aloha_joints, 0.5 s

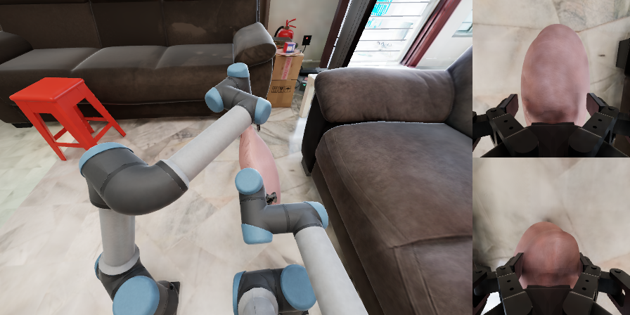R joints -179 -127 138 -115 -104 177, 280 -175 240, 23 -25 -94, 0 97 -26, 63. L joints -223 -64 60 -93 -97 -44, 588 -153 375, 2 -18 -98, 1 -98 18, 85. Camera -70 -55 914, 68 -4 -74, -7 -100 -1
[-3.885, -1.124, 1.039, -1.615, -1.688, -0.770, 1.00, -3.129, -2.225, 2.413, -1.999, -1.822, 3.087, 0.74]

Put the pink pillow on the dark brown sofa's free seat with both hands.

[-3.898, -1.174, 1.124, -1.708, -1.655, -0.803, 0.52, -3.129, -2.225, 2.413, -1.999, -1.822, 3.086, 0.28]
